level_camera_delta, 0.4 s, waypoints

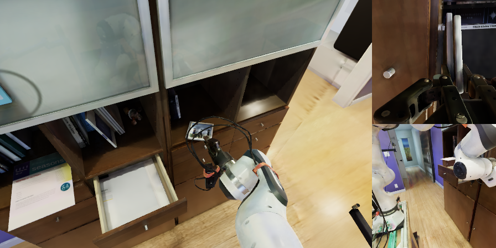R 93 740 567, -46 11 88, -8 -99 8, 20. Camera 1123, 0 74 67, 100 0 0

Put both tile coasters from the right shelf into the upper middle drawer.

R523432398461484483480
